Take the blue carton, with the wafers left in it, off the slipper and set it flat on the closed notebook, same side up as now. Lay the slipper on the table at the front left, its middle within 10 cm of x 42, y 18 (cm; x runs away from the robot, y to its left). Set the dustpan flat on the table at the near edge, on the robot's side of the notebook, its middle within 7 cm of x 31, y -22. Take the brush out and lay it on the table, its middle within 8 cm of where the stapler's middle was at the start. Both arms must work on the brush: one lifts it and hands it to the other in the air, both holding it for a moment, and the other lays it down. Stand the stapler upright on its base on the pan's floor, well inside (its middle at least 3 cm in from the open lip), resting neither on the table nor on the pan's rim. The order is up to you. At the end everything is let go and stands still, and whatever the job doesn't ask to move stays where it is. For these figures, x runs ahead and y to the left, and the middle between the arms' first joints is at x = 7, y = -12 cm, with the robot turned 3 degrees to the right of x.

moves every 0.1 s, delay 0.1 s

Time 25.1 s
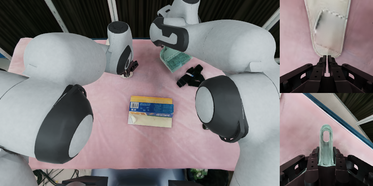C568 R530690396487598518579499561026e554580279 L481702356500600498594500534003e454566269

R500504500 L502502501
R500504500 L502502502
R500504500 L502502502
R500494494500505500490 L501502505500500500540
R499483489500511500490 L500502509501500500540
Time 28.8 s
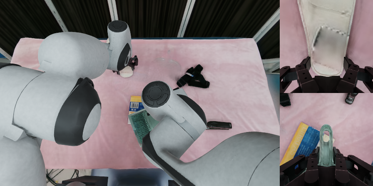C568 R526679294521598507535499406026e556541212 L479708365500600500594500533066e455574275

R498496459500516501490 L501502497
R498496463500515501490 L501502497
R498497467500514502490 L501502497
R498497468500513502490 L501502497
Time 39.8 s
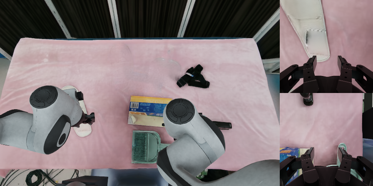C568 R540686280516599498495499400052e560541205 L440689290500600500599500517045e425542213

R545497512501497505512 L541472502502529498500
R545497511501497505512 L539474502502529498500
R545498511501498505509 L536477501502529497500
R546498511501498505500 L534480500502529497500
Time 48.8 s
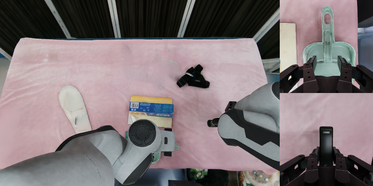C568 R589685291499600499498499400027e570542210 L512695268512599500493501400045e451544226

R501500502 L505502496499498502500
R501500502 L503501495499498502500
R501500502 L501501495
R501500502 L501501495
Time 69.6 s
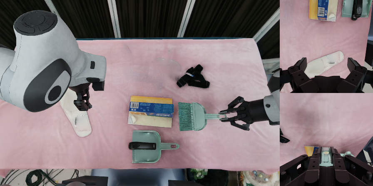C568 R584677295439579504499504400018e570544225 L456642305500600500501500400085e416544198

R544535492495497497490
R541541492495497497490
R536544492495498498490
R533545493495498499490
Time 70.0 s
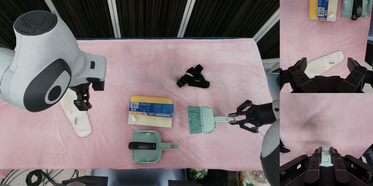C568 R596685294441580503500504400018e561550246 L456642305500600500501500400085e416544198

R531545494496498500490
R527541495496498500490
R523537497497499500490
R516530499e513527529
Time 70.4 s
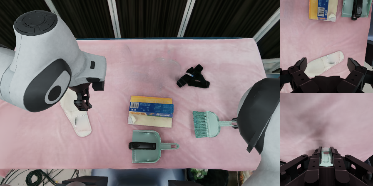C568 R604697292441581501501502400018e562560261 L456642305500600500501500400085e416544198

R509525500e511521521
R505516501
R504510502
R503505502499500501536
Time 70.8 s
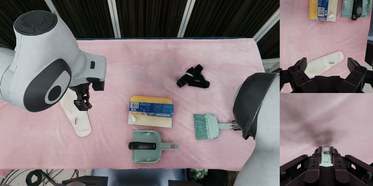C568 R606703291441581499502500400018e565565266 L456642305500600500501500400085e416544198

R503503502499500501536
R502503502499500501535
R502503501499500500526
R502503500499500500517
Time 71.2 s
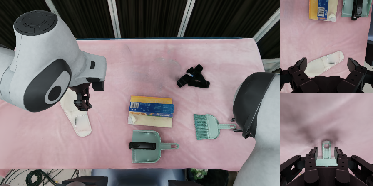C568 R607704292441581499502501400042e565566267 L456642305500600500501500400085e416544198

R501502499499500500508
hold
hold
hold
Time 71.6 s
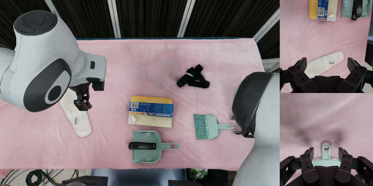C568 R607705292441581499502500400054e565566268 L456642305500600500501500400085e416544198

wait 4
R504489500
R508479500
R511466500
R513456499
R509448500
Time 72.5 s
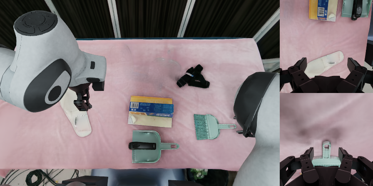C568 R610701292441581499502500400054e566565266 L456642305500600499501499400085e416544198

R503447500
R498459500e499471464
R494464499e500473464
R492468497
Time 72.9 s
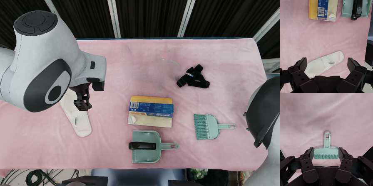C568 R613688293441581499502500400054e566559259 L456642305500600499501499400085e416544198

R492470495
R492474495
R492478495
R491482494
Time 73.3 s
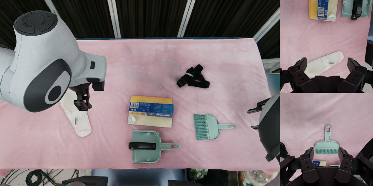C568 R614681293441581499502500400054e566555253 L456642305500600499501499400085e416544198

R491484494
R491486494
R491486494
R491487493
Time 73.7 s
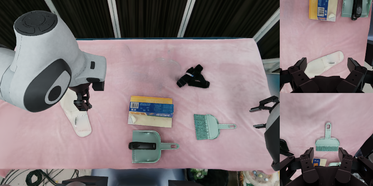C568 R614677294441581499502500400054e566553250 L456642305500600499501499400085e416544198

R491487493
R491491493
R491494494
R491496494
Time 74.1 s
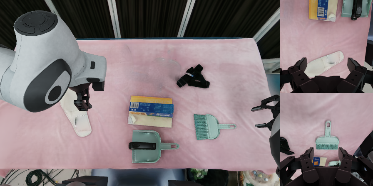C568 R614674294442581499502500400054e566551248 L456642305500600499501499400085e416544198

R491497493
R491498493
R491498493
R492498494
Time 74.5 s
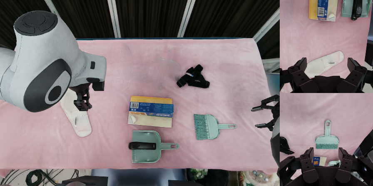C568 R613674293441581499502500400054e566551247 L456642305500600499501499400085e416544198

R495498497
R498499499
hold
R503502501
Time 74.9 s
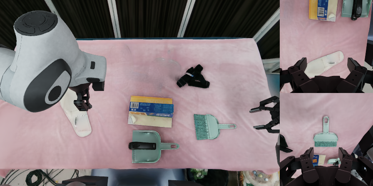C568 R611673292440580499502500400054e566550244 L456642305500600499501499400085e416544198

R503502501
R502502501
R501502500
hold
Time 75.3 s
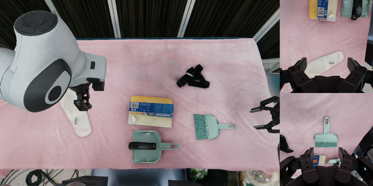C568 R611673292441581499502500400054e566549244 L456642305500600499501499400085e416544198

hold
hold
hold
hold
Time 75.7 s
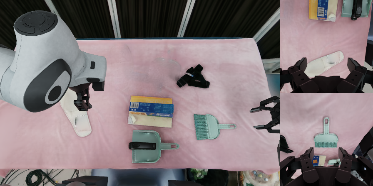C568 R611673292441581499502500400054e566549244 L456642305500600499501499400085e416544198

hold
hold
hold
hold
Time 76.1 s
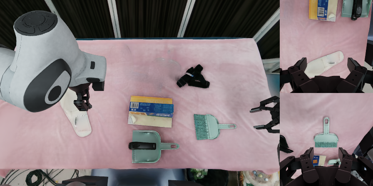C568 R611673292441581499502500400054e566549244 L456642305500600499501499400085e416544198

hold
hold
hold
hold
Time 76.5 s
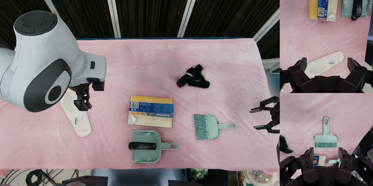C568 R611673292441581499502500400054e566550244 L456642305500600500501500400085e416544198

done
